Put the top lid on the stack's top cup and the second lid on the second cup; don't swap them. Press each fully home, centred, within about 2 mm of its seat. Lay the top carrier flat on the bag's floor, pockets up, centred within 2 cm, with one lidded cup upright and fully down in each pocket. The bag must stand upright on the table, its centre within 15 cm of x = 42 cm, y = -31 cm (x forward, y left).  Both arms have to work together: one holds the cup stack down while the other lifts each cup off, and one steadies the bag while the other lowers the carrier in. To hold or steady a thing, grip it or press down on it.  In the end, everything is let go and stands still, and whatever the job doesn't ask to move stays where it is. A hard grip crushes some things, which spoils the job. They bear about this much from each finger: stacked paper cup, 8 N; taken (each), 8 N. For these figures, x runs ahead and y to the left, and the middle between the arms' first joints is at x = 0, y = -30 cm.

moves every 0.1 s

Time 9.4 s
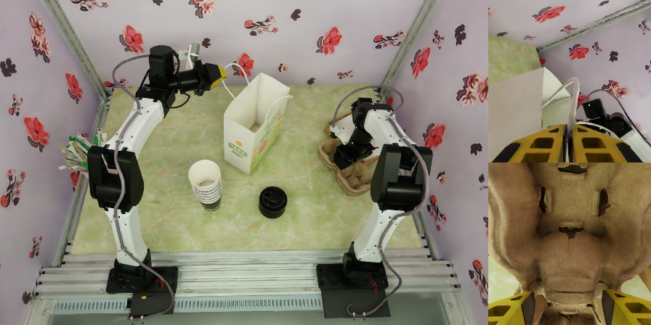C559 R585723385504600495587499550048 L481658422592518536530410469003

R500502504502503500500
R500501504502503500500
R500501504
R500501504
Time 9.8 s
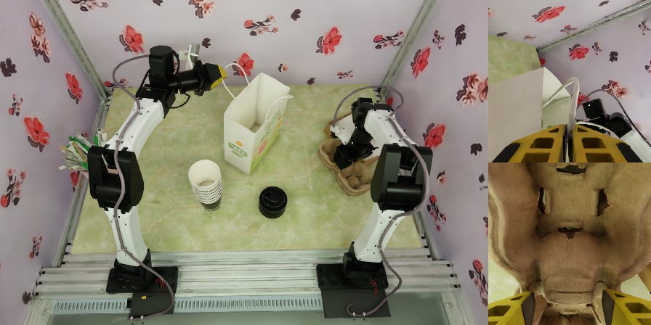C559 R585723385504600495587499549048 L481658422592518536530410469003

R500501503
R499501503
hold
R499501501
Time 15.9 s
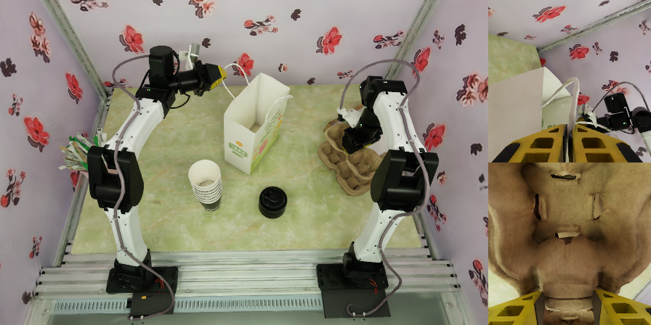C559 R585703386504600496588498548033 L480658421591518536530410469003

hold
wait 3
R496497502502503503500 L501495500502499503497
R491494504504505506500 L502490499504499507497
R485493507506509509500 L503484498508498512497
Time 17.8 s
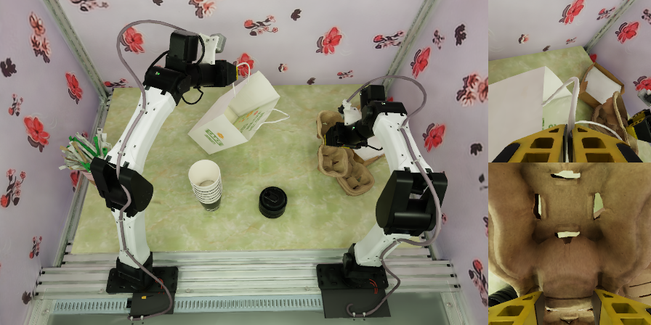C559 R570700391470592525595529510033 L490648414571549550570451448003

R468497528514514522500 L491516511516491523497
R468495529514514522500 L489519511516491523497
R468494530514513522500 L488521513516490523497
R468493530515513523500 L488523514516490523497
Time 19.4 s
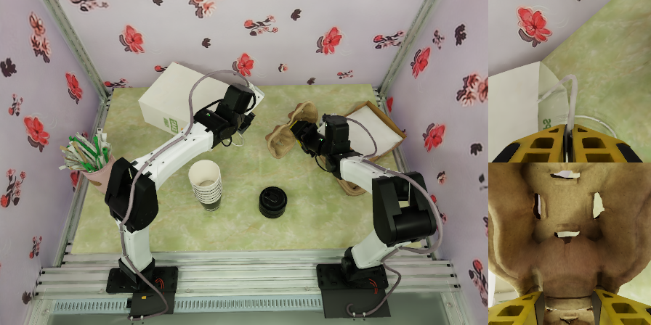C559 R543705406445544571549586484034 L498675406513561578576545453003

R482484523515514523500 L498455516518493513498
R482482521516514523500 L497471515513493509498
R483481520516514524500 L496486514509494507498
R484481518516514524500 L496494514506495504498
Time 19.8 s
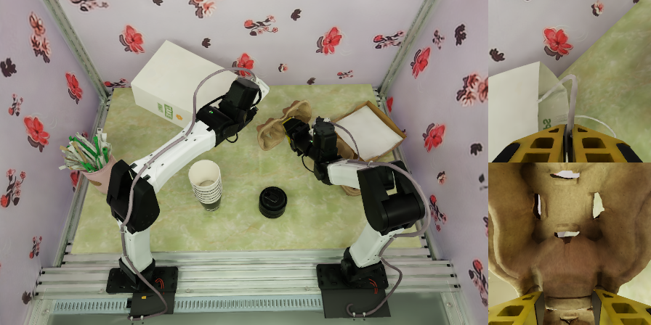C559 R536705410448530580531594485034 L498668406506555584572555459003

R486481516515514525500 L498495514505496502498
R485482513515513525500 L499493513505496500498
R485482512515513526500 L500492513506496499498
R483483512515512524500 L500492512505497499498
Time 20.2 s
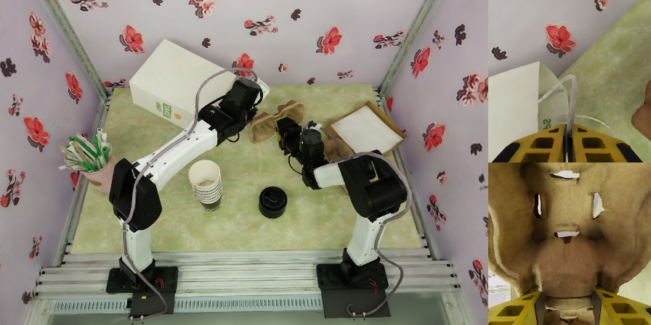C559 R530707413452517586513598488034 L498669407503554584571558460003

R484482512515512523500 L500491509505498498498
R485477512515510521500 L501490507505499497498
R491471511515508517500 L502491504504499497498
R494472509513507514500 L501494502502500498498
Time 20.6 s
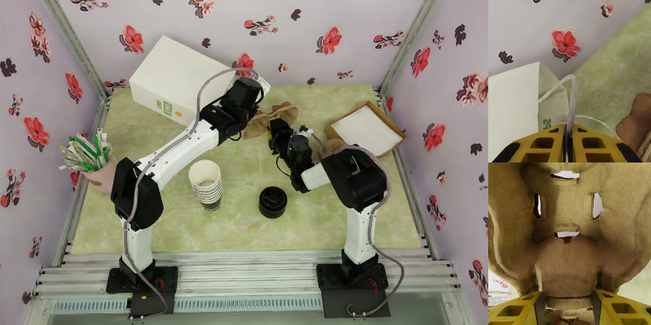C559 R525709415457509590501600491034 L498667409502551586572558463003

R494476507512506512500 L501497501
R492482506510504511500
R490487505509503510500
R491488504509503509500
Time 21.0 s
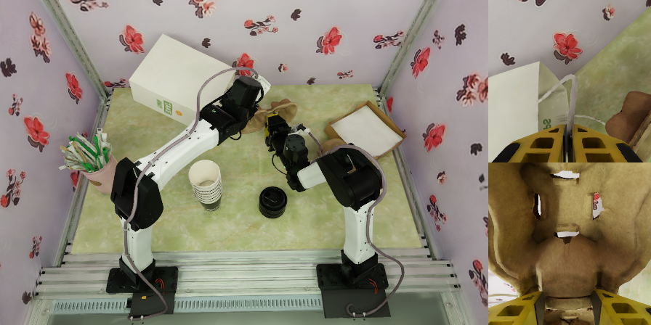C559 R523706416460504592496600494034 L499666409503550586573558464003

R490487504509503509500
R492487503509503508500
R494487502508502508500
R497488502508502507500
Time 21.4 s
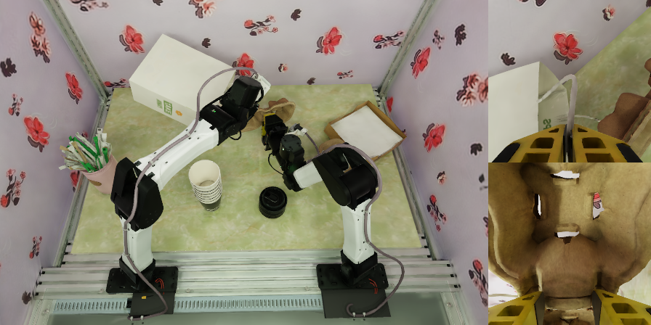C559 R521706417462502592493600496034 L499666409503550586573558464003

R498489501508502507500
R498489501508501506500
R498489500507501506500 L500502499
R497489500507501506500 L500502499
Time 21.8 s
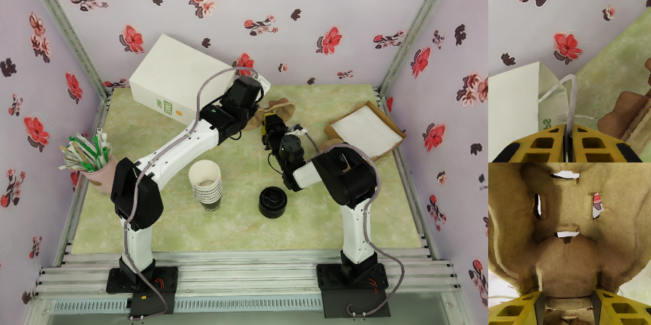C559 R521706418462501593493600496034 L499666409503550586573558464003

R498489500507501506500 L500502499
R498487500507500505500 L500502499
R501485499507500504500
R501485499506500504500
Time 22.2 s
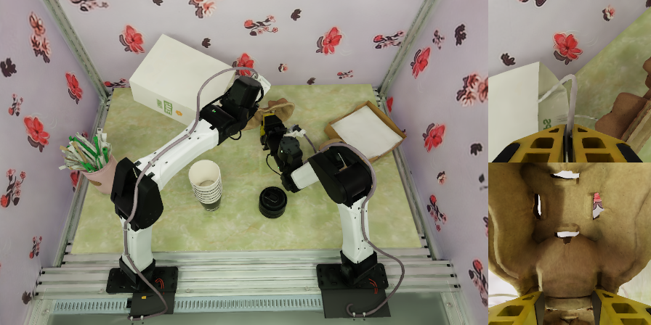C559 R520705418463496593489599500034 L499666409503550586573558464003

R501488500504500502500
R501494500
hold
hold
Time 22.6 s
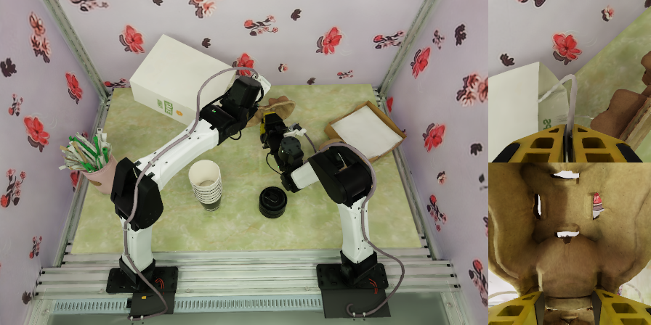C559 R520703418463493593488599502034 L499666409503550586573558463003

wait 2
L499501499498499500498
hold
L499501498496499500498
L500500499495499499498
L501500499494499499498
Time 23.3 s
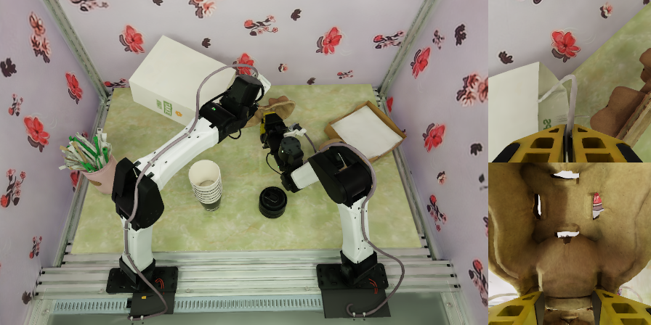C559 R520703418463493593488599502034 L499665409503553585573557462003

L501503499494499499498
L500505499495499500498
L499507499496499500498
L499506500497499500498
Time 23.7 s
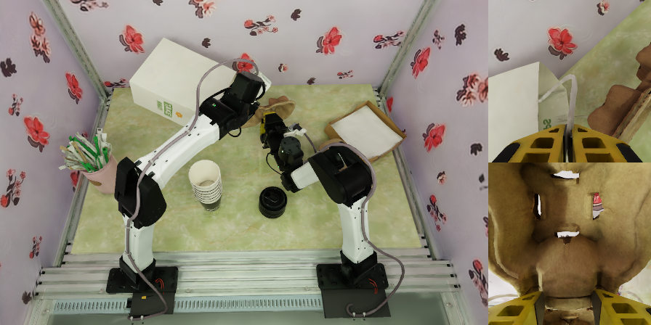C559 R520703418463493593488599502034 L499665408503556583573555460003

L499504500
L500502501
hold
hold
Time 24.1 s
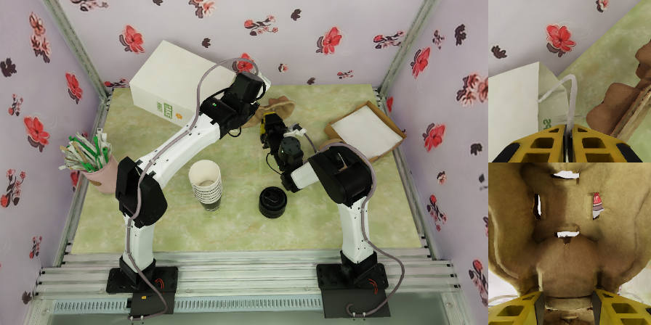C559 R520703418463494593488599502034 L499666409503557582573555460003

hold
hold
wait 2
R501505504497505499500
R501511508494511497500
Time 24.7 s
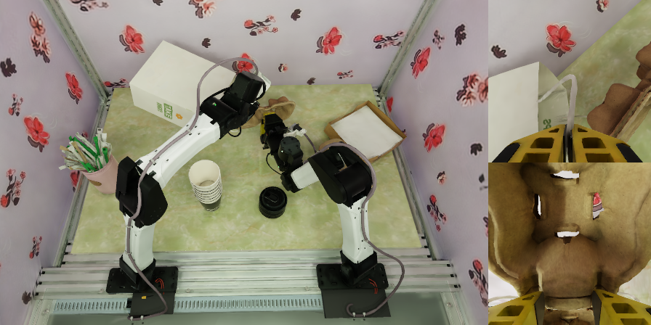C559 R520704418464496593489599500034 L499666409502557582574554460003

R492508510495511497500
R480501509497509498500
R472499508498505499500
R470503508497504499500
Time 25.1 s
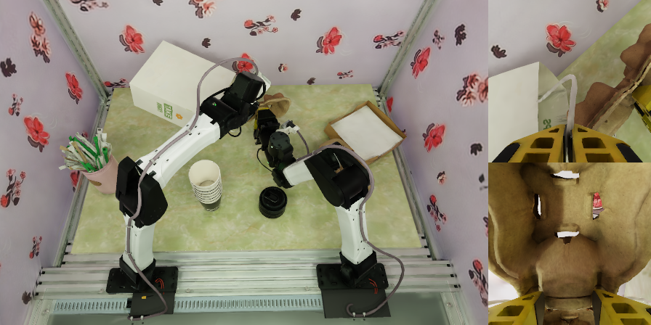C559 R514700420470495595489599502034 L499666409502557582574554460003

R472510510496503498500
R473517511495503497500
R473523511494503496500
R473523511494503496500
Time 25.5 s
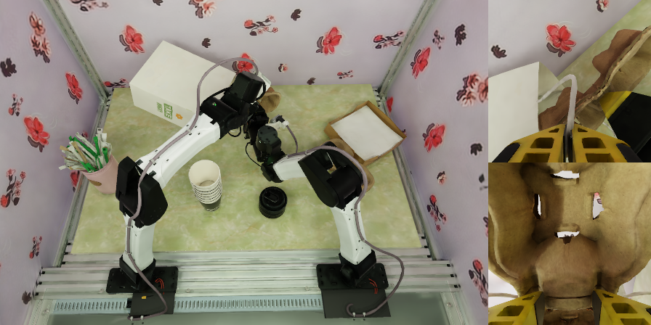C559 R506697423471495596488599502034 L499666409502557582574554460003

R472521511495502496500
R471520511495502496500
R476520507496501496500 L503500498
R476519504496500497500 L507501496
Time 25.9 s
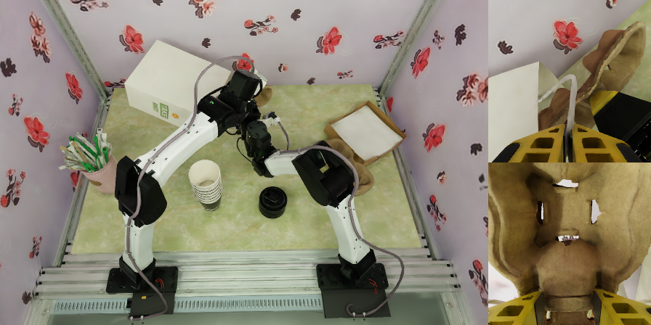C559 R502696427475496597489599502034 L496666410500557582575555462003

R475518502497498497500 L508501496
R472516502498497497500 L508501496
R472515500498496498500 L508501496
R468512499499495499500 L507501497
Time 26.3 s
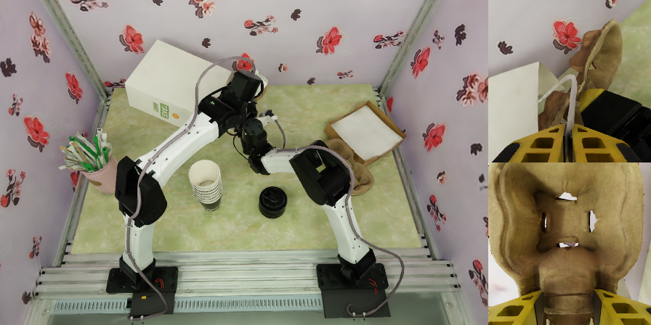C559 R500695429477495597488599502034 L496666410499557582574556462003

R464508499501494500500 L505501498
R466508497500494500500 L505501498
R470510495500494499500 L507502497
R474510493499494498500 L510502495499503498498
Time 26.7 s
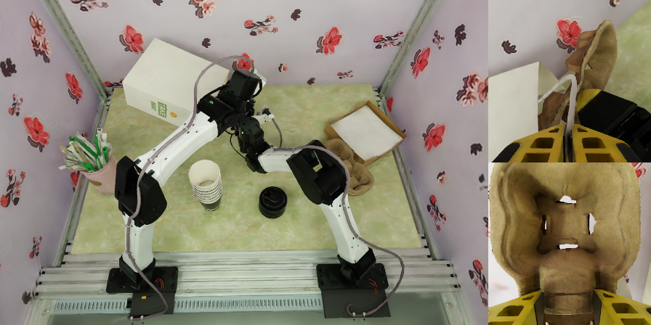C559 R497695430477494597487599503034 L495665411498556583574557463003

R474511493499494498500 L510503495499503498498
R474510493499494498500 L510503495499503498498
R474511493499494498500 L510503495499503498498
R476510493499494498500 L510503495499503498498
R480510493499495498500 L512503495499503497498
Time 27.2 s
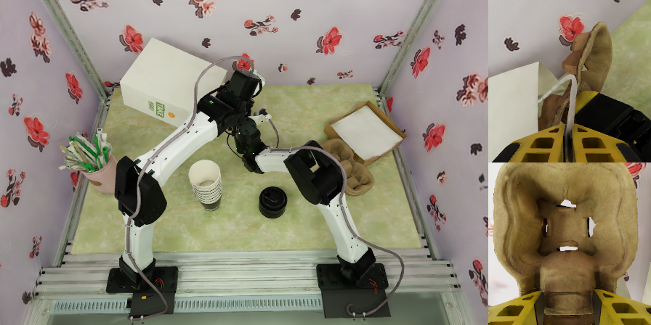C559 R494696430476494597488599503034 L495666410497556583573558464003

R485509494499495498500 L514502496499504496498
R495502498 L508501498499502497498
R512501508 L491499507501497499498
R519503511499504500500 L483498511502495501498
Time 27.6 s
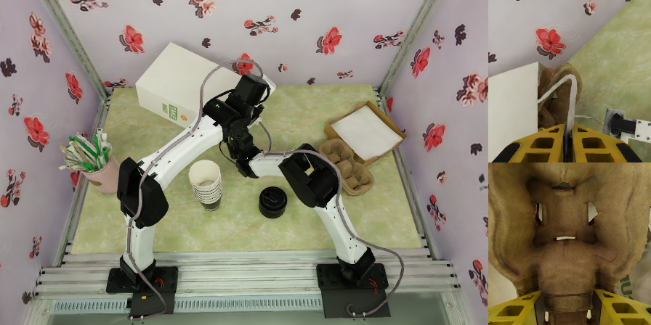C559 R485697426467495594489599502034 L502667406507559581572553456003

R518503510499505501500 L483497510502494501498
R516503508499505501500 L484498508502494502498
R514503506499505501500 L485499506502495503498
R510503504499504501500 L489499503501496503498
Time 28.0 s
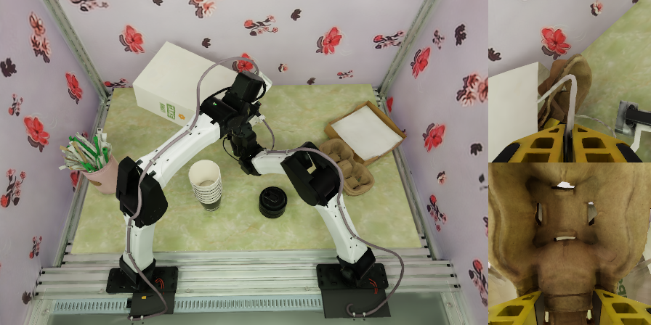C559 R488697428469495595489599502034 L500666409505558582574553458003

R505503500 L493500501501497503498
R502503498 L496500499
R500503498 L498501499
R500503498 L500501498
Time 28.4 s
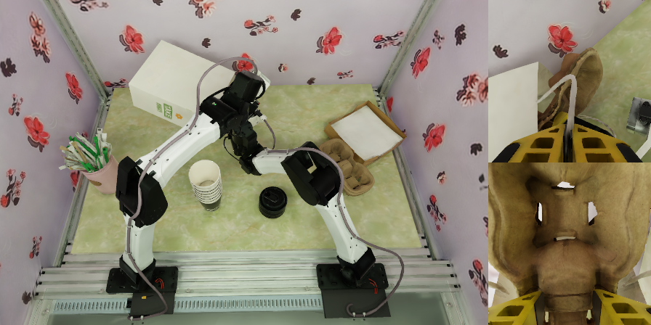C559 R490697428471495595489599502034 L498666409502557582574554461003

R500502498 L501502498
R500502499 L501502498
R500502499 L501502498
hold
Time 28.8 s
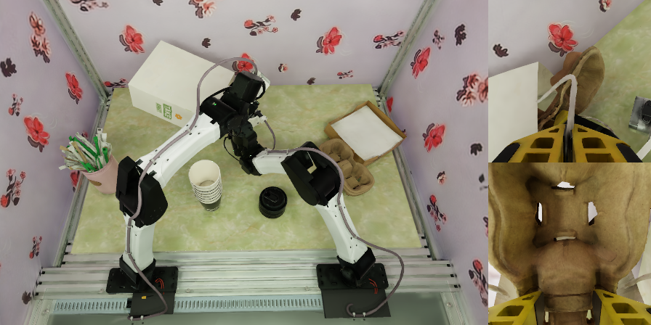C559 R490697428472495596488599502034 L498666409502557582574554461003

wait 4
R498501502500499499500
R496502504499499498500
R493501506
R490500509
